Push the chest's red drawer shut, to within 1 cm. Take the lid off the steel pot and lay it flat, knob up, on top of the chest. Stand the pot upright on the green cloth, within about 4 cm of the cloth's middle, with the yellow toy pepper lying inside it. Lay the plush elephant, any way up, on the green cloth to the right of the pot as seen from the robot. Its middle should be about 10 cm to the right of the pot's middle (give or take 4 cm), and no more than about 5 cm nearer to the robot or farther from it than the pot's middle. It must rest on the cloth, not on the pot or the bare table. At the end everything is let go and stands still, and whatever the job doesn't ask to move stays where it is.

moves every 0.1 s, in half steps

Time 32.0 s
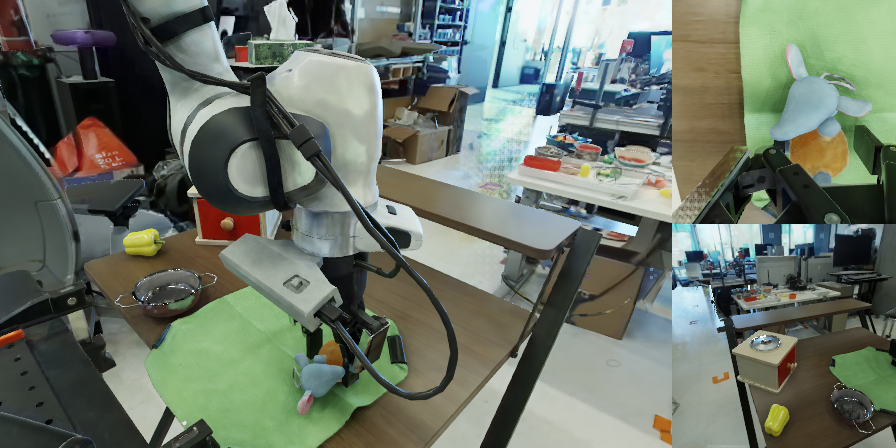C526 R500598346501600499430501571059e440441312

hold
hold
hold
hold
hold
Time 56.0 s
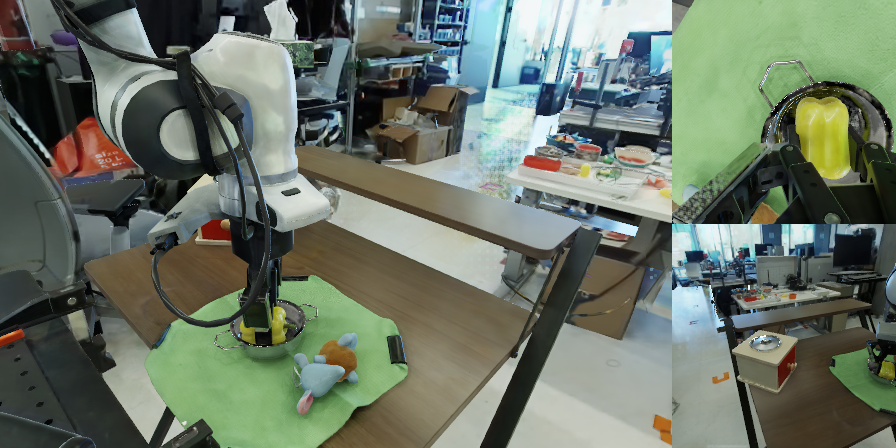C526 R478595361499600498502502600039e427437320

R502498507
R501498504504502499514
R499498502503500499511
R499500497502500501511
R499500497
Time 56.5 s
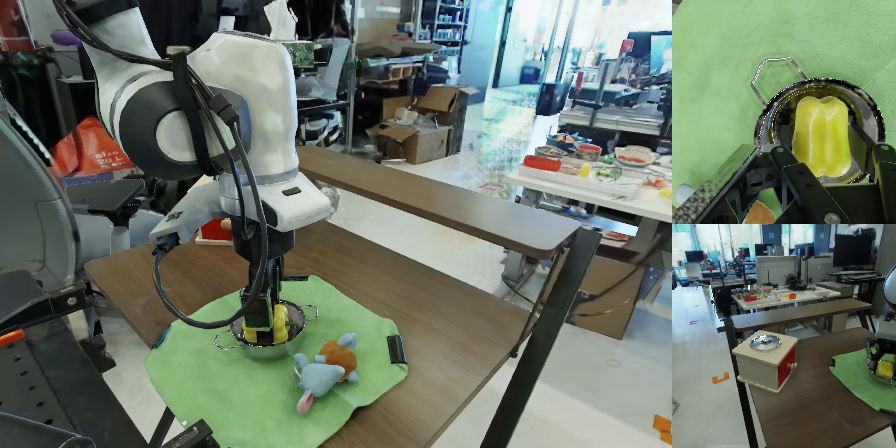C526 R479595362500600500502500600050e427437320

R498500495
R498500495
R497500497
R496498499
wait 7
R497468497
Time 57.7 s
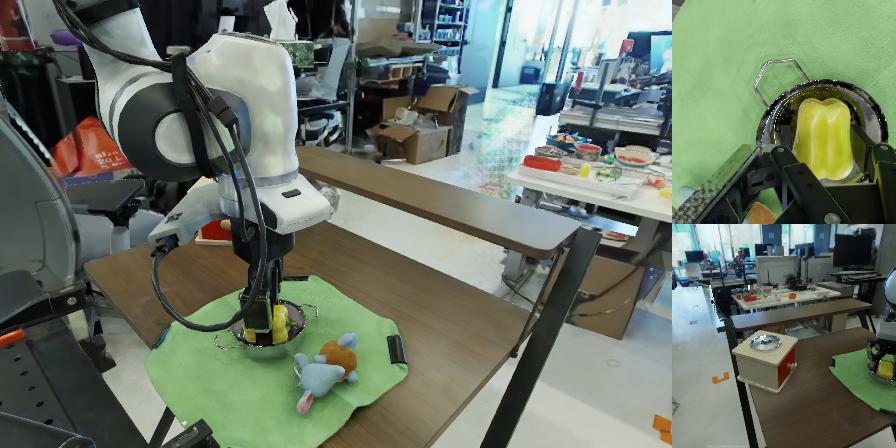C526 R478595361500600500502500600049e427436319

R494438494
R494392492498500499540
R492354491498500499540
R489336490497500501537
R483334488497502503527
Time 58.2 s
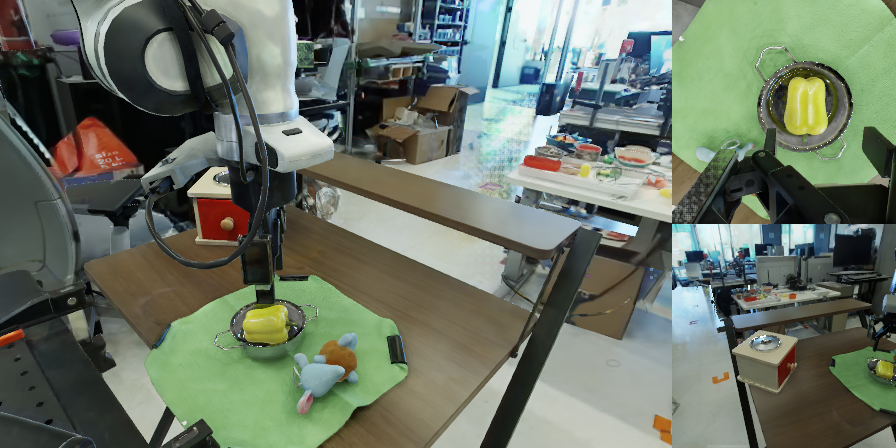C526 R480576363501600502501498600076e421426313

R486362487494502504518
R490394486495504502509
R492440487493504502500
R494474485493504502500
R496494488491502501500
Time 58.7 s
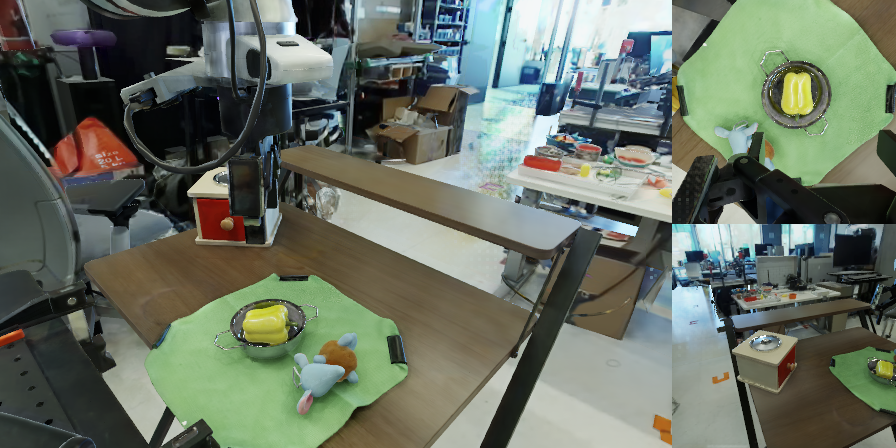C526 R478560363500600503501497600089e415415303

R499502489492502499500
R501502492494502500500
R503500492494504500500
R504500495494502500500
R505500498
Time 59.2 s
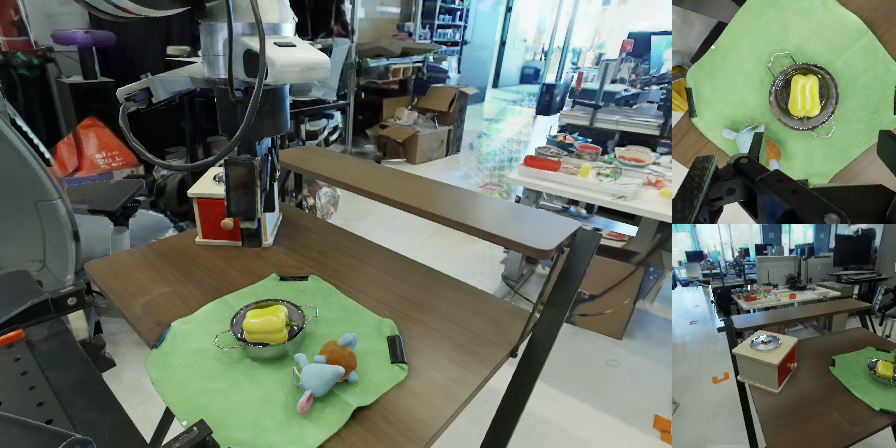C526 R478560361500600500502500600089e415415303

R504498501
R504498506
R504500506
R504500506
R503502503
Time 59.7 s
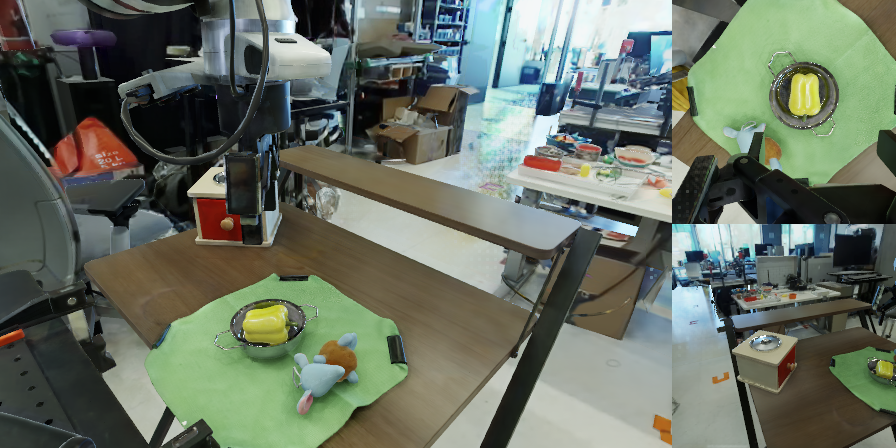C526 R478560361500600500502500600089e415415303

R502504501
R502504501
R503504499
hold
hold
hold
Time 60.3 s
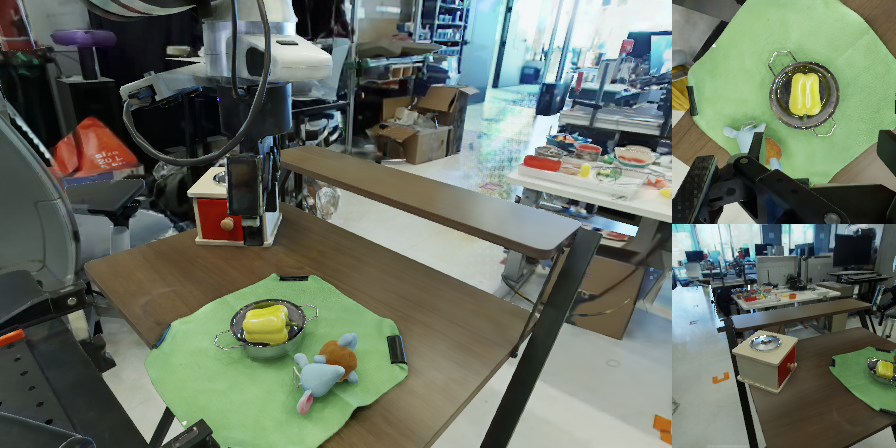C526 R478560361500600499502501600089e415416303

hold
hold
hold
hold
hold
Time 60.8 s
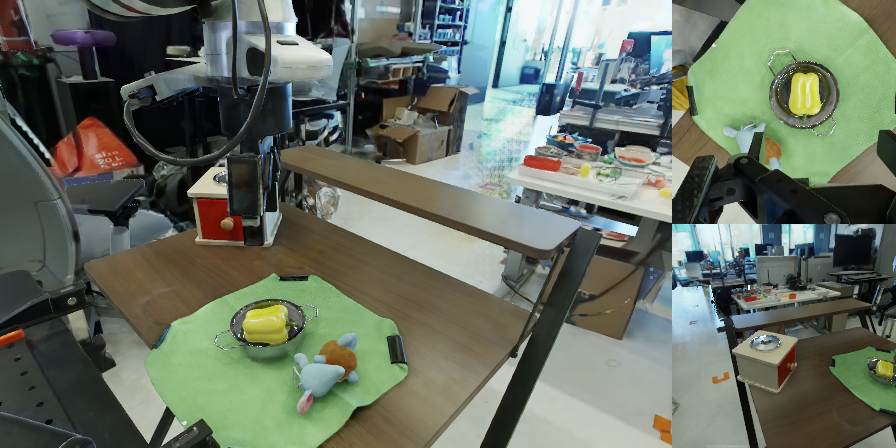C526 R478560361500600499502501600089e415416304

hold
hold
hold
hold
hold
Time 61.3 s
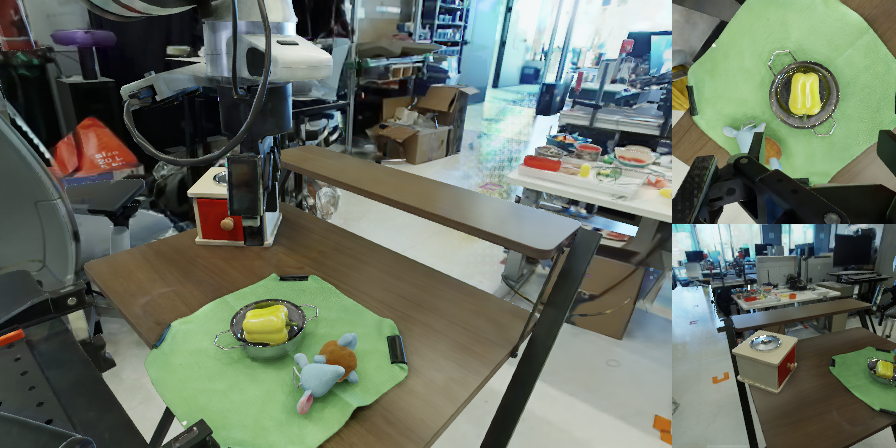C526 R479560361500600499502501600089e415416304

done
